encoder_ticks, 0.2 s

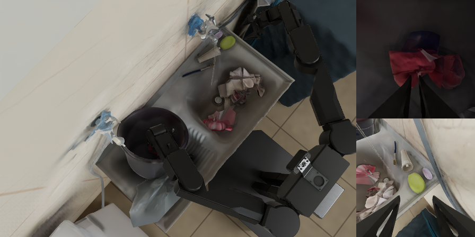R joints -86 34 105 0 -58 85 -6, 608 -426 319, 44 58 -69, 79 -61 0, 69. L joints 94 -21 -119 43 -1 -77 22, 573 281 243, -6 4 -100, -92 39 7, 15. Camera 414 296 1615, 12 -13 -99, -75 -66 -1
1068,2440,3245,2043,1386,3019,1982,69,3113,1807,696,2537,2034,1170,2304,15

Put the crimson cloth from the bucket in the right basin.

1068,2440,3245,2043,1386,3019,1982,70,3169,1849,656,2509,1978,1149,2414,0
